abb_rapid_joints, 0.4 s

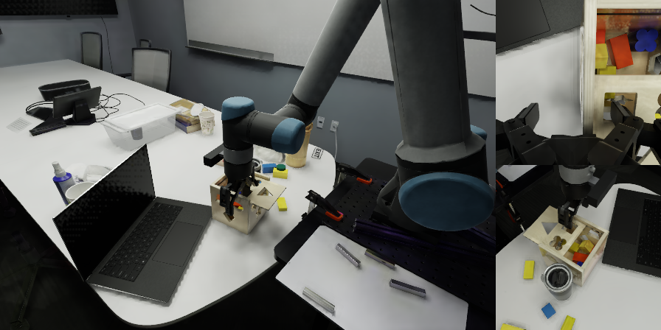R joints -171 -65 135 -159 -90 -1, 385 199 126, -1 1 -100, 17 -98 -1, 85. Camera 15 612 613, 53 -65 -54, -77 -64 2
MoveAbsJ [-170.9,-65.3,135.0,-159.4,-89.6,-0.9], vmax, fine, tool0;
g_MoveTo 84.9;

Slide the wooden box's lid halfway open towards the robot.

MoveAbsJ [-171.0,-69.2,134.5,-155.2,-89.7,-0.8], vmax, fine, tool0;
